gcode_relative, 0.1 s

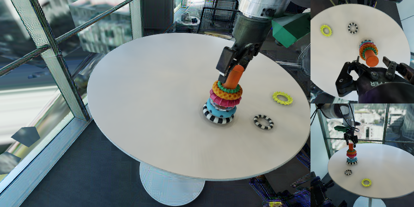R 516 120 163, 0 0 -100, -16 99 -1, 88. Camera 277 501 449, 61 -33 -72, -47 -88 1

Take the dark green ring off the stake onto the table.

G91 G1 X0.1 Y0.0 Z-4.1
